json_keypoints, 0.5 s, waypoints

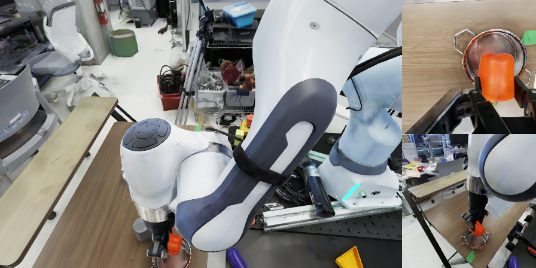R 476 252 68, 2 2 -100, -2 100 2, 42. Camera 361 471 626, 10 -73 -67, -99 -13 0
{"arm": {"points": [473.3, 249.8, 188.1, 476.5, 221.6, 67.5, 475.0, 283.1, 68.8]}}

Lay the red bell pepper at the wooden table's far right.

{"arm": {"points": [465.6, 248.1, 198.7, 465.8, 236.9, 78.7, 465.6, 258.6, 78.7]}}
